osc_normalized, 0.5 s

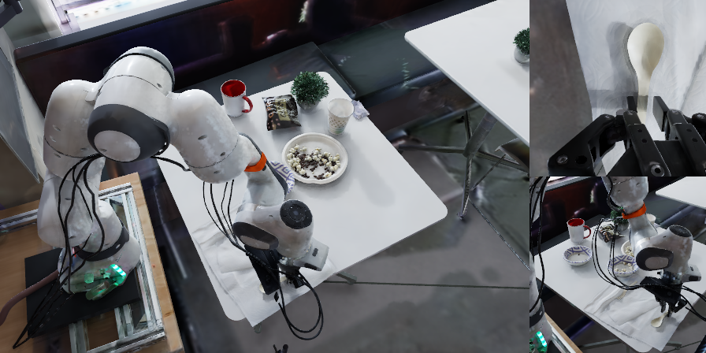R 432 -222 24, 0 0 -100, -7 100 0, 26. Camera 219 -604 1115, 21 54 -82, 93 -36 0

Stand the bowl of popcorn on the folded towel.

[0.106, 0.239, 0.316, 0.261, 0.030, 0.023, 0.23]
